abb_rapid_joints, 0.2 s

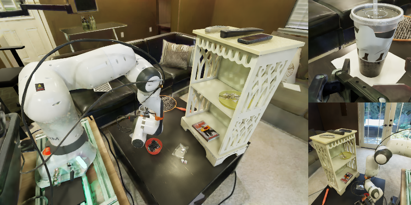R joints 5 82 10 -104 134 112 -12, 457 322 103, 51 80 -31, 84 -54 0, 83. Camera 83 -487 912, 41 70 -59, 86 -52 -2
MoveAbsJ [5.4,82.2,9.6,-103.9,133.9,111.9,-11.9], vmax, fine, tool0;
g_MoveTo 83.4;

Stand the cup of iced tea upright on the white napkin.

Stop;
